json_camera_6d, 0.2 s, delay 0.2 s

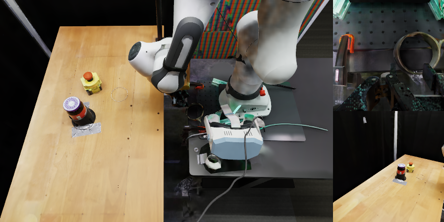R 85 -48 927, 54 41 73, -7 89 -45, 44. Camera 865, 0 -45 -89
{"arm": {"position": [0.085, -0.048, 0.927], "rotation": [0.836, -0.193, -0.513, -0.071, 0.890, -0.450], "gripper": 0.044}}

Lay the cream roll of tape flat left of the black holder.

{"arm": {"position": [0.114, -0.046, 0.950], "rotation": [0.846, -0.162, -0.508, -0.066, 0.913, -0.402], "gripper": 0.045}}
